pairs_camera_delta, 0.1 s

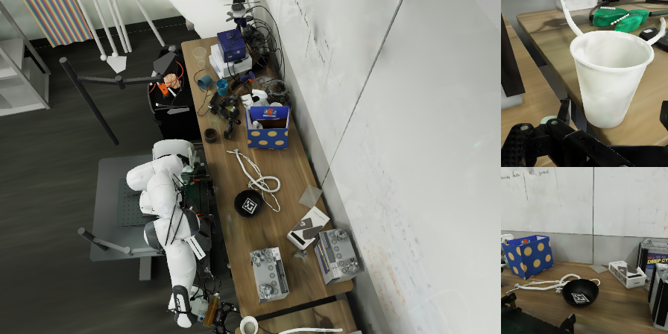R -64 755 1743, 90 39 20, -27 85 -45, 84. Camera 1980, 0 -46 -89

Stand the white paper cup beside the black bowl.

position x=+1 y=+11 z=+18 rotation rx=+1.1 ry=-0.3 rz=+0.4 grip=+1
